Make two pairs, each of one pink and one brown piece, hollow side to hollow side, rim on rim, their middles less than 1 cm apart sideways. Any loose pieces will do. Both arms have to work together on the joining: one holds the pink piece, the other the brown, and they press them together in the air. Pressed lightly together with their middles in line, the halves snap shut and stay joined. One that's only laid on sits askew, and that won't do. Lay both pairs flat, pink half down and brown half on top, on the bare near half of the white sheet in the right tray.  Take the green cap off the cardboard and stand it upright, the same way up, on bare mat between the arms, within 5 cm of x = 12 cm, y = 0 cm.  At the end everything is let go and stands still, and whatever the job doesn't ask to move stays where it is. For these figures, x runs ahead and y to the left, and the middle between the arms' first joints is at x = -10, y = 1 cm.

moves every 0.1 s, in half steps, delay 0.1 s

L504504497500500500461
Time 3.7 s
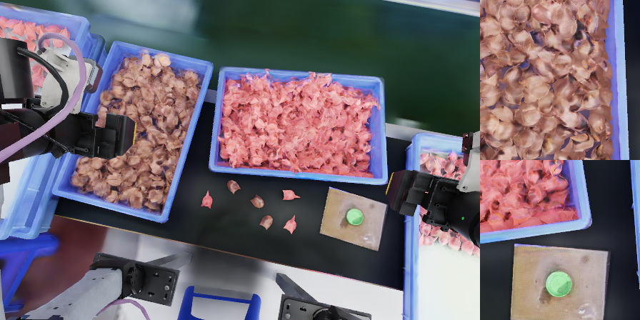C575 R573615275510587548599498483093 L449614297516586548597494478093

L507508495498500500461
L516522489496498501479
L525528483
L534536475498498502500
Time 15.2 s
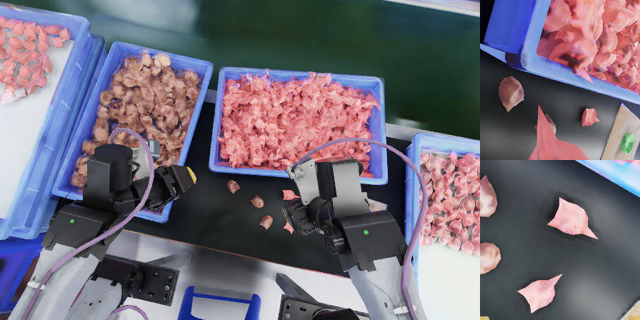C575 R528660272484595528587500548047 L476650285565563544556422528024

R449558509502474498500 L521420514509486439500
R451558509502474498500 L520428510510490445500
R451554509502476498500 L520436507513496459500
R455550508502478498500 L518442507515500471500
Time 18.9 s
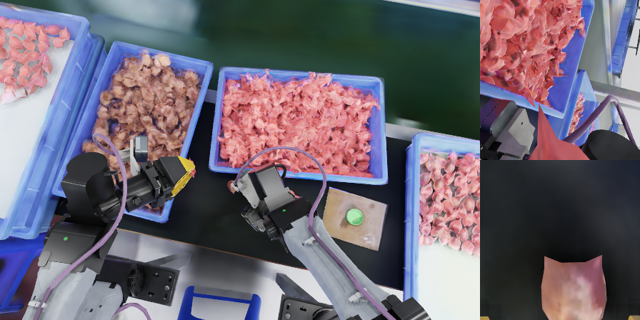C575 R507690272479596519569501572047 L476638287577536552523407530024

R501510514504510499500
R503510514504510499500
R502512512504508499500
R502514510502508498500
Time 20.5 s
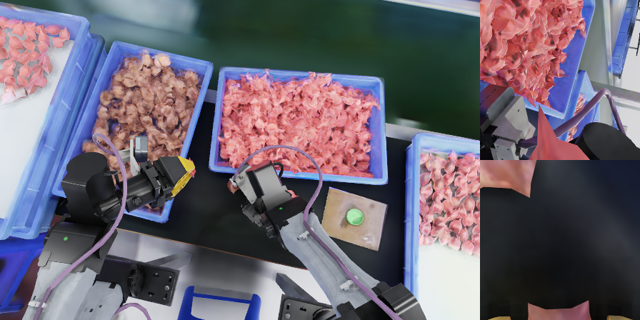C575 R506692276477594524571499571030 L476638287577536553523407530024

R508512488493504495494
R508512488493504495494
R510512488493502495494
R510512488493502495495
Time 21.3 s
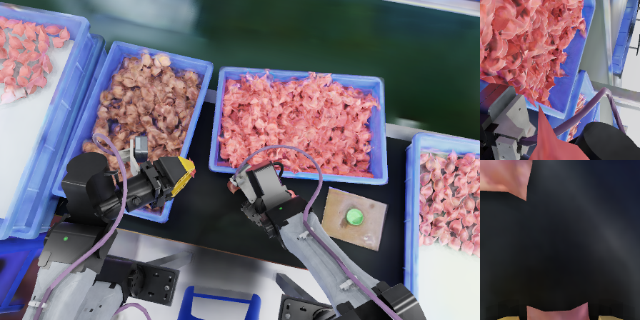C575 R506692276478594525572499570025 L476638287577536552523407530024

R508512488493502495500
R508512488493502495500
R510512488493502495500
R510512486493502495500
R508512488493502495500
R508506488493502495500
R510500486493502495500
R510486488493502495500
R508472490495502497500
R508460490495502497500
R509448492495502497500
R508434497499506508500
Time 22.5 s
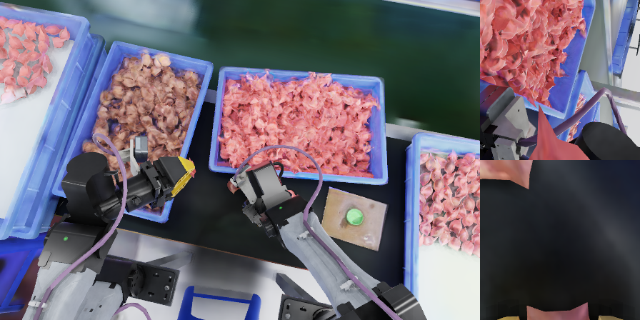C575 R506692275479595522572500570025 L476638287577536552523407530024

R505422507504512522500
R501412516509518537500
R501414518509522549500
R500420510508522553500
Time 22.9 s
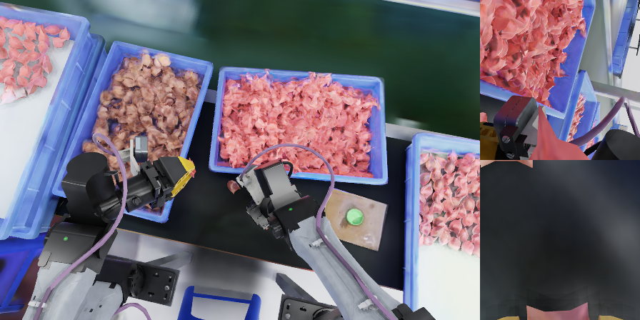C575 R508685274473594521575507566025 L476638287577536552523407530024

R498428502507520558500
R493428507509520559500
R491422516514520563500
R490416522518520562500
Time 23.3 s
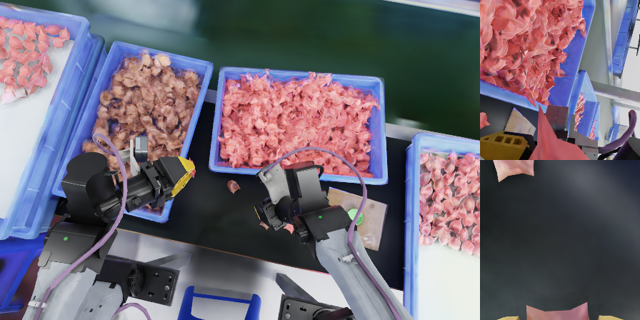C575 R511678273455586524580526555025 L476638287577536552523407530024

R492412522520520563500
R494410523520518563500
R496410523520518563500
R496408523520516561500
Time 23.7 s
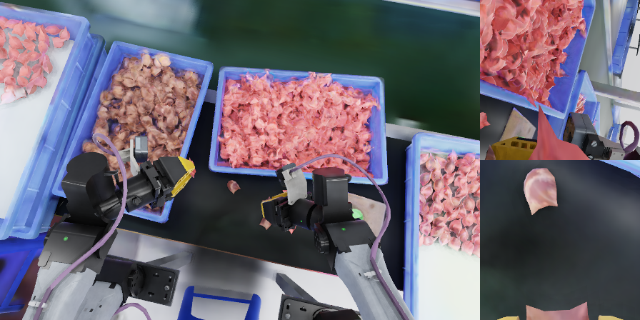C575 R513671275438572533577547544024 L476638287577536552523407530024

R496406521520516561500
R496402523520514563500 L506500499505506495500
R498400521520514563500 L514500497512514490500
R496398521518512562500 L535500491521524480500
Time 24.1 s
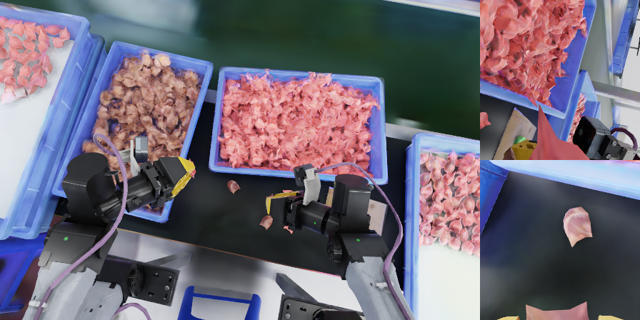C575 R516664276426553541566567534024 L476639287577536552523408531024

R493396520518510562500 L555490492531532472500
R488394523518506562500 L572480491537538467500
R486394521515504560500 L582466491540542464500
R480398522513502557500 L580456493542540464500
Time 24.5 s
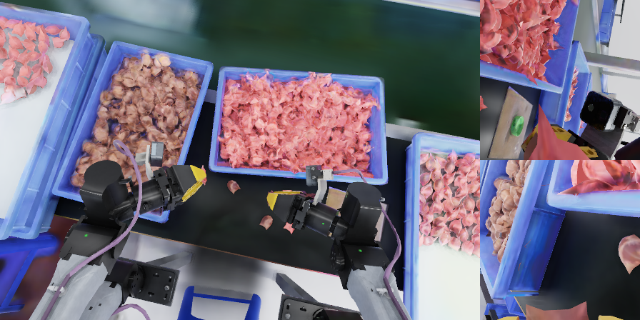C575 R516657278418532548548584526024 L483644284587526543518404521024

R479408520509500549500 L572448493542536466500
R481418516510500541500 L560444493541530470500
R482422512514498534500 L550442493540526472500
R483430507515498528500 L539450491534522475500
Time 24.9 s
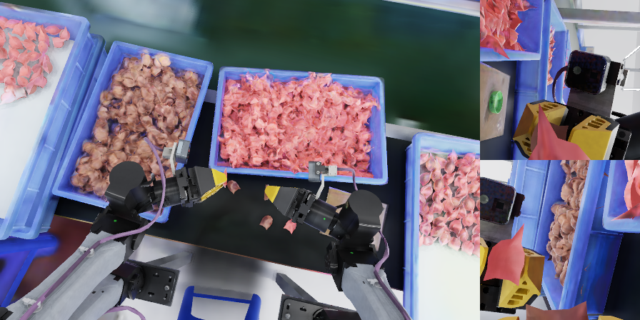C575 R515652281415515550527594518024 L492645282595512530509401509024

R485436507517498523500 L532460488527520479500
R487440505518498519500 L528466487523518481500
R491444504517500517500 L524470487521516482500
R494450503517500513500 L520474488516514485500
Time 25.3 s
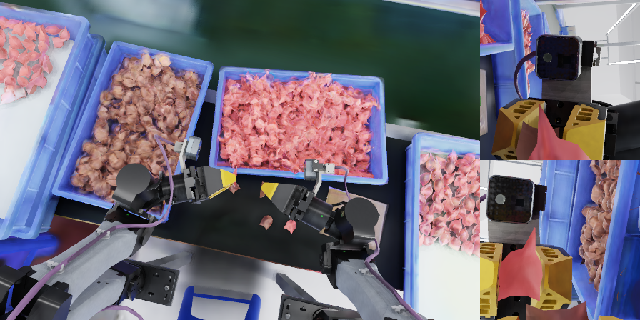C575 R513649282413506549516597516024 L497642281597502523502400499024

R494452503515502514500 L518476488517514485500
R495454505513502516500 L520476488519518484500
R495458505513502516500 L518480488518516487500
R499460504514504512500 L512478490514514487500
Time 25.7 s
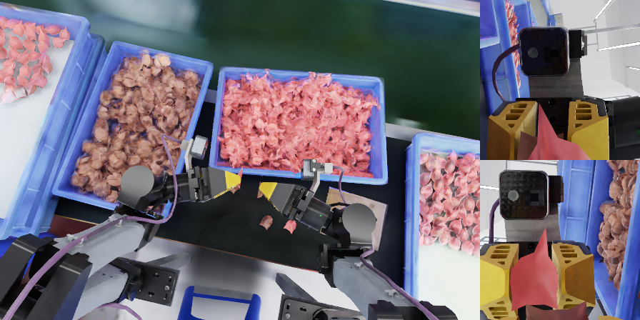C575 R512648282412501548509599513024 L499643280598497518498400494024

R503456506520504507500 L509470492514510489500
R503456506521504502500 L507474495511508492500
R503462508520506500500 L506480497507506495500
R503464508518506501500 L506482499505504495500
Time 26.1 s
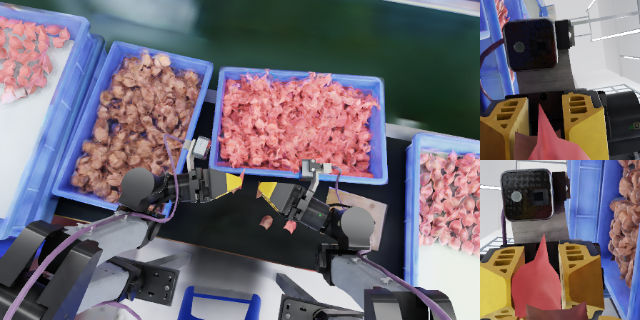C575 R512647281412499548505599512024 L499641279599494515495401491024

R503466508518504501500 L506484501505504495500
R503470506514504499500 L505488503503502495500
R503478504512502500500 L503496504
R501486504508502499500 L502500502
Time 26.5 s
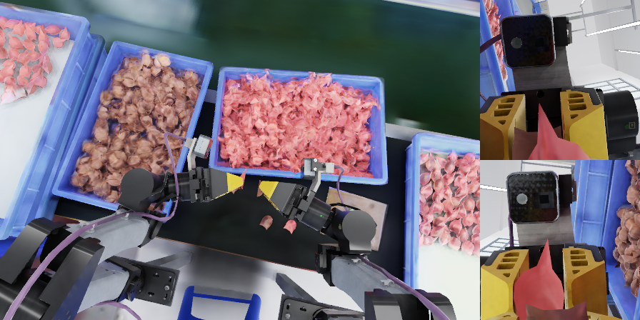C575 R512644282413496549505598518024 L500640279599491513492401489024

R501496504 L500500500
R501500504
hold
hold
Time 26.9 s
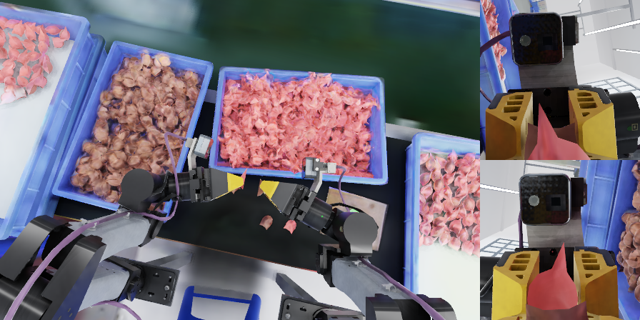C575 R512642282413494550505598520024 L500639279599490512492401489024

hold
hold
hold
hold
hold
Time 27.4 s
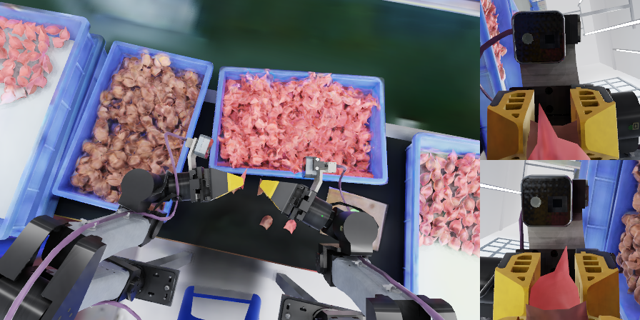C575 R512642282413494550506598521024 L500639279599490512492401489024

hold
hold
hold
hold
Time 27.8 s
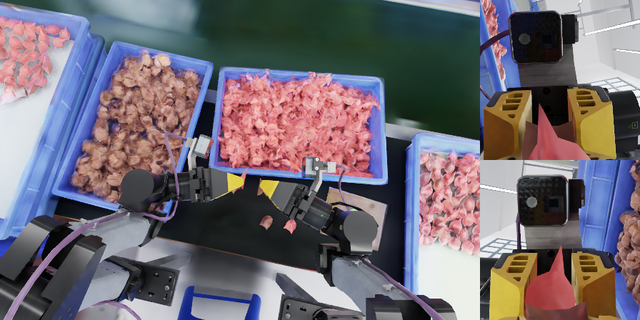C575 R512642282413495550506598520024 L500639279599490512492401489024

R496498501 L504502499
R494496503 L506504497
R491496504 L509506496
R491496506 L511506496
R491500504 L510506500
R492500503 L509504504
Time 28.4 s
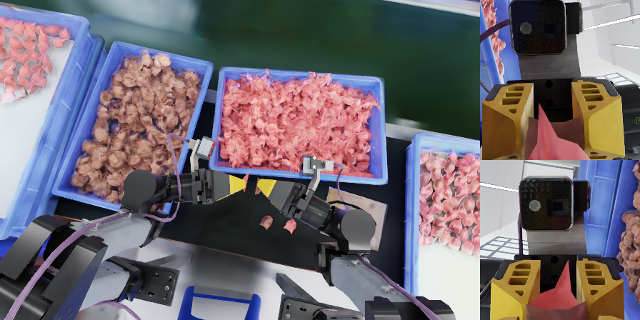C575 R511642282413495549506598520024 L501640278599491510492401489024

R494500503 L507504507
R494500503 L507504507
R494500503 L507504507
R494500503 L507504507
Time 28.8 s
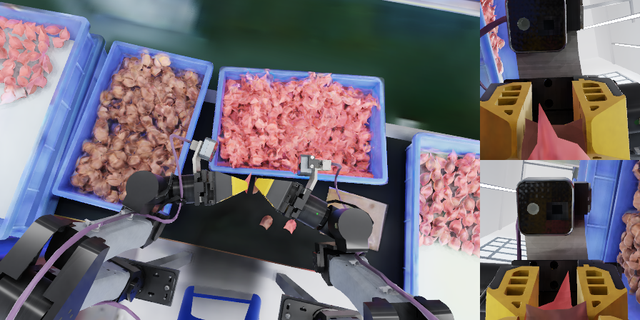C575 R509642283413495549506598520024 L502640277599490510492401489024

R494500503 L509504506
R494500503 L511504504
R492502503 L511504502
R492502503 L511504504
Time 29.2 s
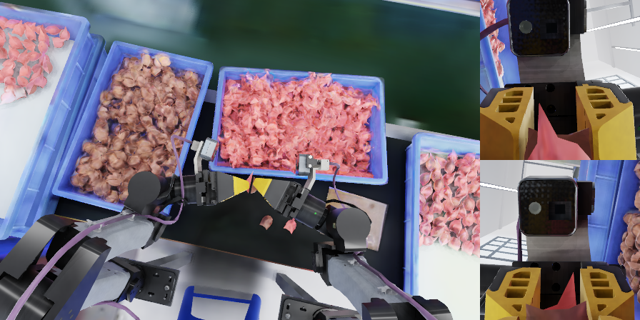C575 R509641283413495549506598520024 L503640277599490512492401489024

R491502504 L513504502
R492502503 L513504502
R492502503 L513504502
R490502502 L514504499
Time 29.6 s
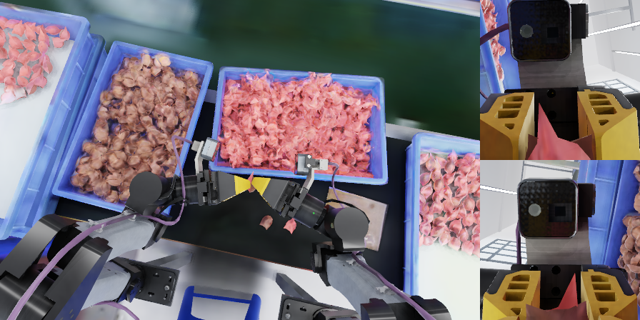C575 R508642283414495550506598520024 L503640278599490513492401490024

R488502502 L516502497
R484500499 L517502495
R481500497 L519502494
R479502496500494500500 L521504490505506503500
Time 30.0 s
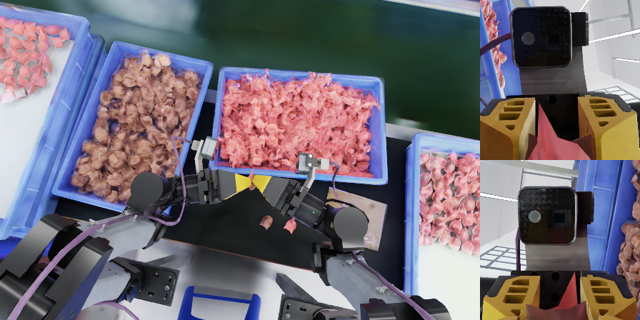C575 R509642284415495553507598520024 L503640279598490516492401490024

R477502494498492500500 L522504488505508503500
R500500500500500500500 L500500500500500500500
R500500500500500500500 L500500500
hold
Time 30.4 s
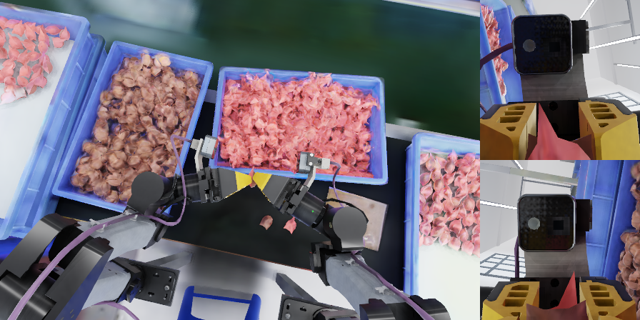C575 R509641285417495555507598520024 L504640280598490518492401489024

R497500496
R497500496 L502500498500502500526
R497500496 L502500498500502500526
R497500496 L502500498500500500515
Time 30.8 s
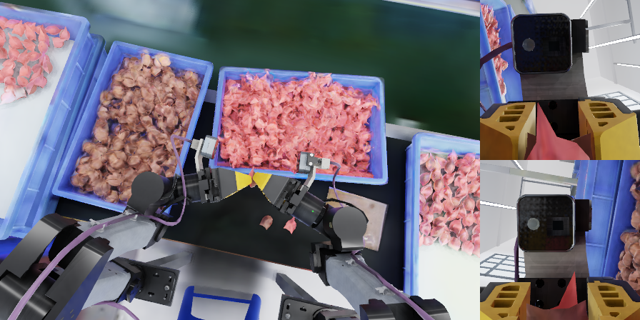C575 R509641286417495555507598520024 L504640280598490518492401489042

R497500496
R497500496
hold
R508500497
R517500495
R545500488
R568500483
